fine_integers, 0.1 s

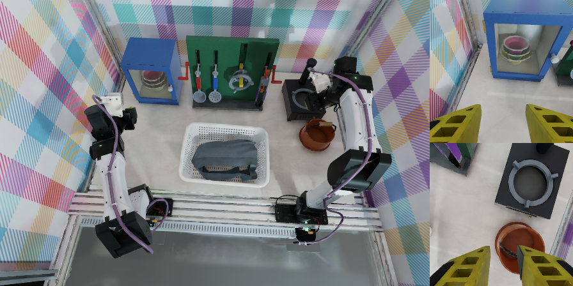R 374 -323 239, 43 7 -90, 36 -93 10, 27. L 296 385 251, 90 8 -42, 9 -100 0, 43. Camera -182 30 944, 46 2 -89, 5 -100 0
37417,-32348,23911,29844,6023,7044,2694,29649,38470,25125,-26089,-1158,-16582,4338

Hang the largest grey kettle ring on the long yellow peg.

39778,-35187,20891,30921,3210,4573,2734,29643,38465,25106,-26095,-1161,-16583,4448
